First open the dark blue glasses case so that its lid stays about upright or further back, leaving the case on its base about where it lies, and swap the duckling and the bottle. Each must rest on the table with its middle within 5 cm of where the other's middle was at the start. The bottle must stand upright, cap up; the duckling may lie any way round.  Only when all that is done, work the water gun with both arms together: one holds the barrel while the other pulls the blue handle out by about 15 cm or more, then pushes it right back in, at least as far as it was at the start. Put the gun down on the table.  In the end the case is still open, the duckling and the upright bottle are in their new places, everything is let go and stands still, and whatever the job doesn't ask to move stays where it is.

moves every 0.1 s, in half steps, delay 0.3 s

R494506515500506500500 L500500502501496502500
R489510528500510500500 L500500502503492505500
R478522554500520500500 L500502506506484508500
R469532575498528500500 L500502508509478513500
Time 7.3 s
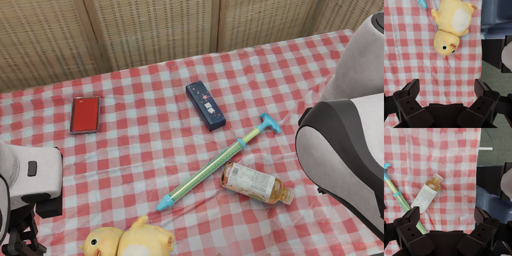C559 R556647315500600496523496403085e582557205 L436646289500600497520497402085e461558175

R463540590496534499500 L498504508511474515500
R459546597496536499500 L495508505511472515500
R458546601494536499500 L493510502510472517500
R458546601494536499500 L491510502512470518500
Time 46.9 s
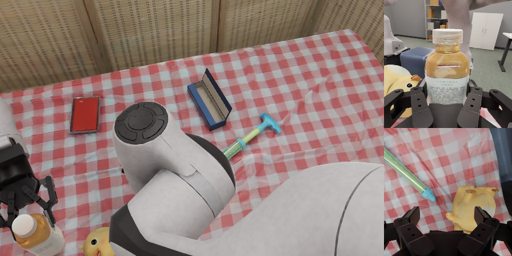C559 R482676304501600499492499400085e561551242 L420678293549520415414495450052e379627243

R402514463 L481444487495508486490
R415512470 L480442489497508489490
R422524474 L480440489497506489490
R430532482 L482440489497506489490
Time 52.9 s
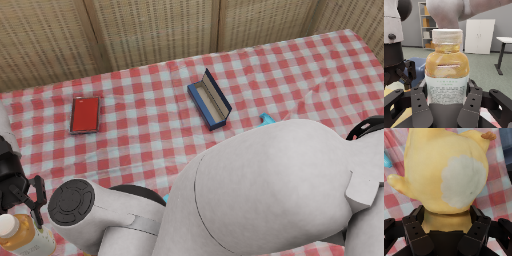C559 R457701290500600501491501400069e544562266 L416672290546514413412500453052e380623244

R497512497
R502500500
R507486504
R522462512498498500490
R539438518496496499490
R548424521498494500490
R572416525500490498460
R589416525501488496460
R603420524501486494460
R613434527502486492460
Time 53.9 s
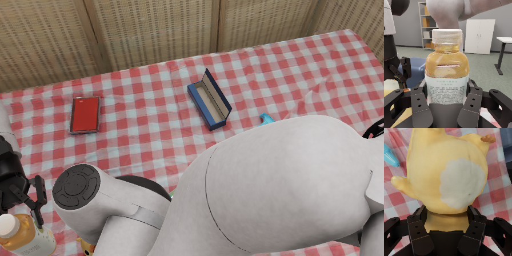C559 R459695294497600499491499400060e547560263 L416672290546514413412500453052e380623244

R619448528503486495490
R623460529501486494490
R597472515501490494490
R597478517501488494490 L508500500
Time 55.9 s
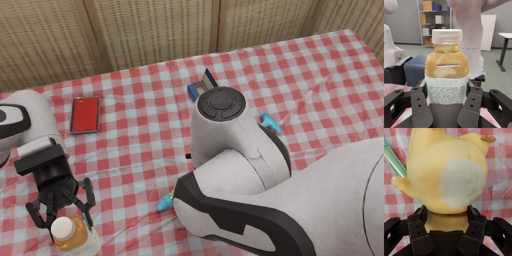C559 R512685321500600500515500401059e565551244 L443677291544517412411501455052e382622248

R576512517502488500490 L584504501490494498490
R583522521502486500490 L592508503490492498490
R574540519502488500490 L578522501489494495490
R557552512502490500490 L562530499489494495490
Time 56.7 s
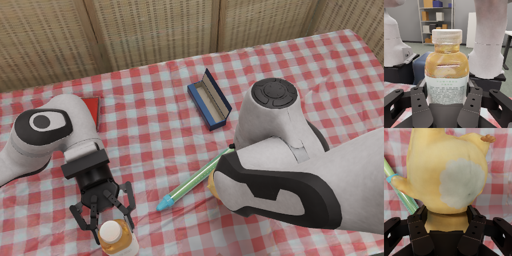C559 R532692329500600500522500402059e567551249 L462683291543518412410500456052e385624254

R515520500 L513516505493494494490
R513514499 L511516507496496493490
R511512499 L511518507496496493490e507512512
R511512499 L511520507496496493490e509512515
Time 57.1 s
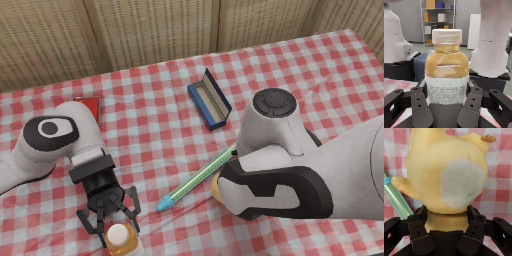C559 R532698329500600500523500403059e566553255 L463687291544517412411498455052e386625255

R511510499 L510516509495496495490
R511514497 L508512508495496497490
R511518497 L506510508495496497490
R512518495 L506510508495496497490
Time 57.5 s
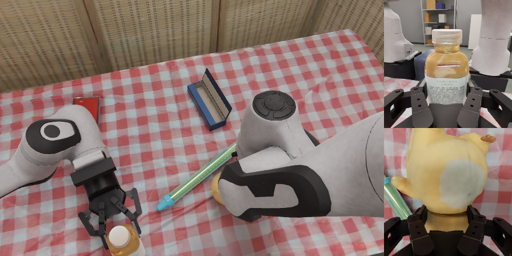C559 R532699329500600500524500403059e566553256 L464690290545516412411499454052e386626255

R512516495 L506510508497496497490
R512516495 L506508508497496497490
R512516495 L506508508497496497490
R512516495 L506508508497496497490
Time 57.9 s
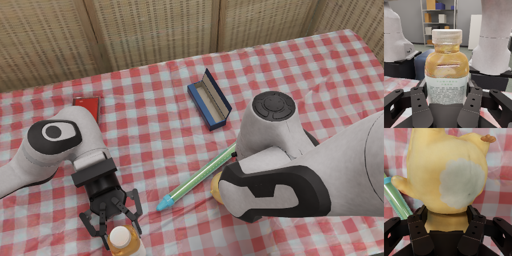C559 R532699329500600501525501403059e566553257 L464690290545516412411499454052e386626256

R512516495 L506508508497496497490
R512516495 L506508508497496497490
R512516495 L506508508
R512516495 L505508505
R512516495 L505508505
R512516495 L503506503
R512516495 L503506503
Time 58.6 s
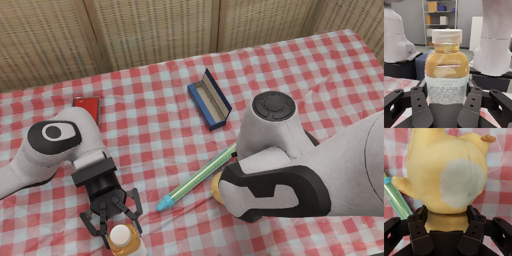C559 R532699329500600501525501403059e566553257 L464691291546514413412499453052e387626256

R512516495 L502508500
R512516495 L502508500
R512516493 L502508500
R507516496 L500506500
R502516499 L500506500
R502516499498500500526 L500506500500500500533
R502516499498500500526 L500506500500500500533
R502516499498500500526 L500506500500500500533
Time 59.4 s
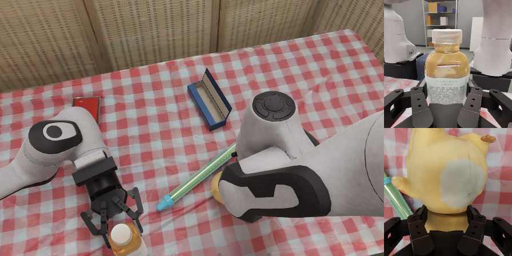C559 R532699330500600501525501403059e566553257 L465691291546514412412500453052e387626257

R503514497498500501520 L499504498500500500525
R502508500498500501511 L499500498500500500516
R503502503 L499500498500500500507
hold
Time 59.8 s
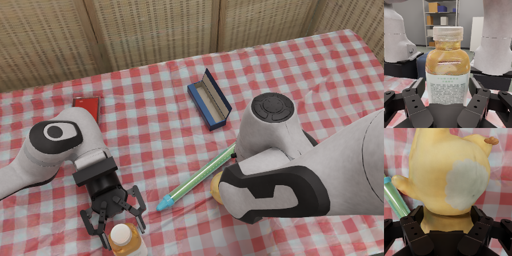C559 R532701329500600500525500403082e566553258 L465692292546514413412500453077e387626257

L497500497
L497498497
R497498495 L497498497
R497498495 L497498497
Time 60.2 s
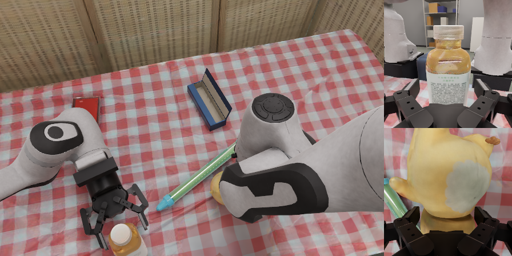C559 R533701330500600500525500403085e566554259 L465692292547514413412500453085e387627257

R497498495 L497498497
R500498498 L499498498
R500492498 L494494509
R502484499 L489492518
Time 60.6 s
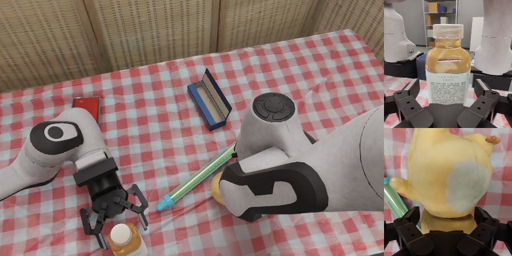C559 R533701330499600500525500403085e566554259 L465692292546514413412500453085e387627257

R502466499 L476488544
R503446497 L462486567
R503444495 L465486565
R507424498 L467486574498502501500
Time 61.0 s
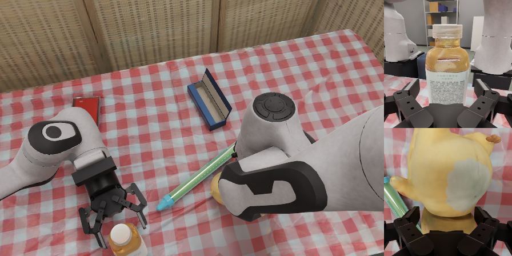C559 R532701330499600500525500403085e566553258 L464692293548515413412500452085e387627258

R508408500 L471486579498502501500
R510398502500498498500 L472484584500500502500e554504561
R520414528500490498490 L484484580500494508500e547492551
R531434549500484498490 L493484575500488515500
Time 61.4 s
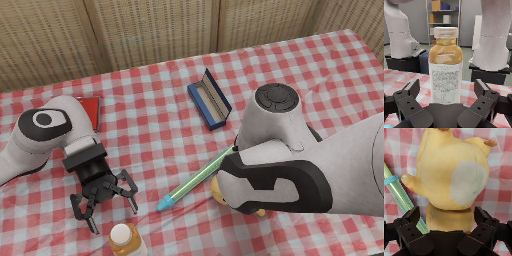C559 R532693331499600500525500403085e567552252 L458691302549516414413498450085e390628261

R540458570499480498493 L501484568499484518500
R536478555497484497500 L504484549498488516500
R536492563495482495491 L510484548501484519500
R534502571495480495491 L514484551502482523500
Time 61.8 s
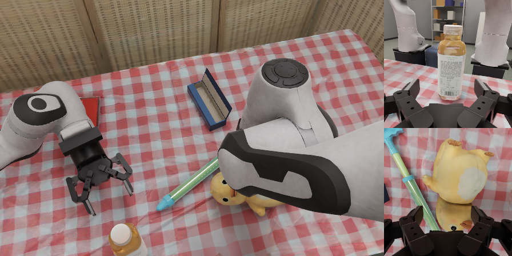C559 R534682337498600502532502405075e568551247 L455690312552520417416495446085e393629265

R536506584495476495493 L517482556503478528500
R530506570495482495500 L513480545503484521500
R533510574495480495492 L516480552504480526500
R534510579495478495492 L518482558504476532500
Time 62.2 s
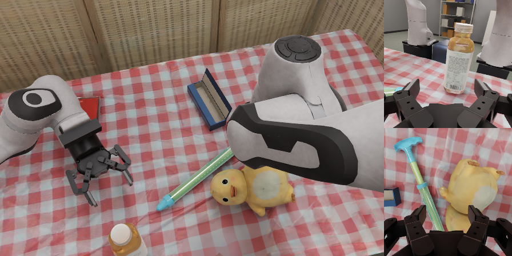C559 R538680347498600502541503409066e569552252 L456691318557525422422488439085e394628265

R527508563495482495493 L518484550505478528500
R530514568495482495495 L520482551504476532500
R532520570495482495495 L524480550505474536500
R533528572497480495494 L529480549506468541500e502426484
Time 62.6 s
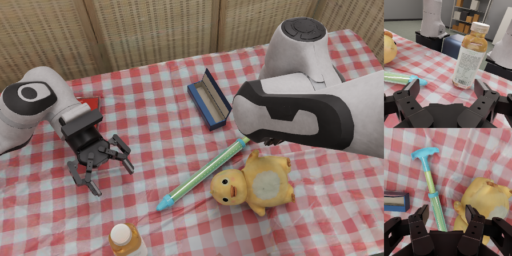C559 R542681357497600502549503413058e569554260 L456691326562533429431481430085e394624265

R535536575497480495500 L532480545508466543500e500418477
R530544568495482495500 L533478533508466543500
R526550560498486493500 L531482522507466545500
R521554549498488493500 L532486510507466547495
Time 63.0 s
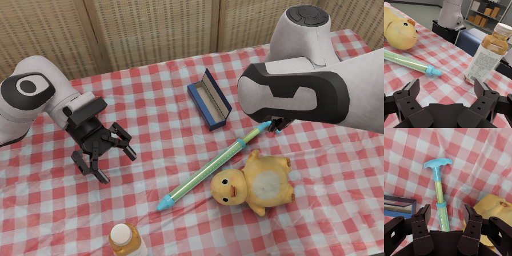C559 R546683366497600501557503418050e569557268 L459690335566545440447472420085e394618264

R516556541500490494500 L533488500508468550495
R513552536501492496500 L536490489508468550492
R514550535501492496500 L538492481507468551495e519384451
R513538528501494496500 L541494469507466551492e525382449
